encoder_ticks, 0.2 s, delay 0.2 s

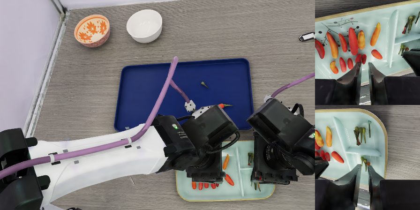R joints 46 87 46 -30 -4 49, 166 -71 32, 17 28 -95, -1 -96 -28, 12. L joints -55 95 54 -31 1 -56, 161 21 32, 16 -26 -95, 0 -97 26, 13. Camera 0 0 704, 44 22 -87, 10 -97 -20
2577,3037,2566,1703,2007,2608,12,1425,3130,2667,1692,2058,1407,13

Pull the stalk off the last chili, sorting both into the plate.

2507,2994,2644,1592,1952,2545,12,1440,3122,2767,1573,2064,1481,14
